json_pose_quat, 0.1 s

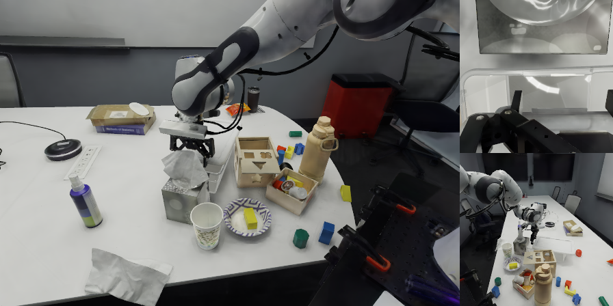R 703 139 113, -7 11 -99, 86 51 -1, 88. Camera 172 513 609, 57 -59 -57, -71 -71 3
{"arm": {"position": [0.703, 0.139, 0.113], "rotation": [0.059, -0.495, -0.867, -0.028], "gripper": 0.088}}

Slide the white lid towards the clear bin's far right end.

{"arm": {"position": [0.724, 0.101, 0.112], "rotation": [0.067, -0.483, -0.872, -0.030]}}
